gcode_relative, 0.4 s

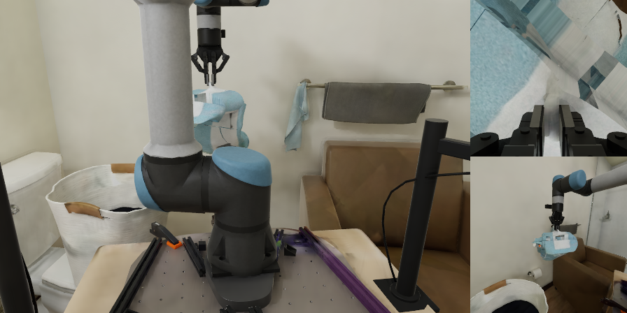R 505 32 344, 0 0 -100, -17 -98 0, 10. Camera -628 93 450, 94 -12 -31, -12 -99 0

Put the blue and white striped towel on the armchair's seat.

G91 G1 X-21.7 Y-130.6 Z-19.4 A0.1 B0.3 C-15.7 S0.3
